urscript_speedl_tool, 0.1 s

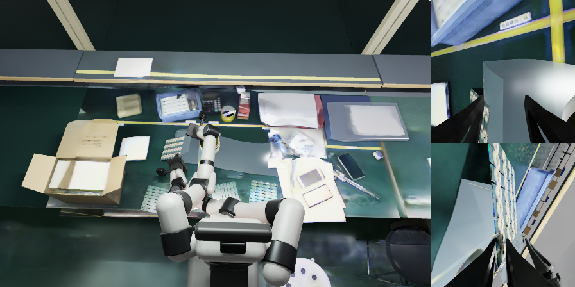R -212 1197 561, -8 46 88, -35 -84 41, 11. L -143 1179 695, -44 78 44, 84 53 -10, 45. Camera 1268, -1 88 47, 100 1 0

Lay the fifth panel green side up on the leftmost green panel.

speedl(in_tool([0.001, 0.029, -0.007, -0.14, 0.06, -0.02]), a=5) # right
rq_move(226) # right
speedl(in_tool([0.000, 0.000, 0.000, 0.00, 0.00, 0.00]), a=5) # left
rq_move(129) # left
